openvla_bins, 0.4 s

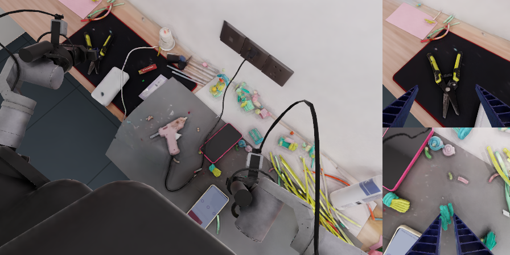R 172 180 794, 7 -3 100, 98 20 -7, 22. L -398 -293 888, 8 -55 83, 99 10 -3, 103. Camera 847, 0 -31 -95

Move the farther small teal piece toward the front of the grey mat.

124 149 139 127 128 128 0 128 128 128 128 128 128 255
